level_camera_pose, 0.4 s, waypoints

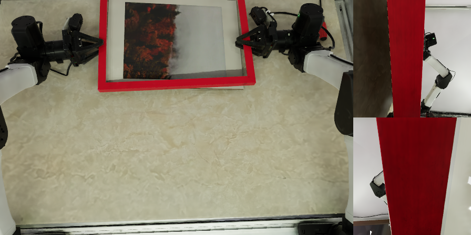R 186 703 410, -100 3 -2, 3 100 -1, 20. L -223 699 396, 98 8 19, 8 -100 2, 28. Camera 758, 0 97 25, 100 0 0
R546676352400503498503600499020 L444675349598508519508400502028

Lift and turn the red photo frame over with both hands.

R547676352400503497503600499009 L443675349598508518508400503028
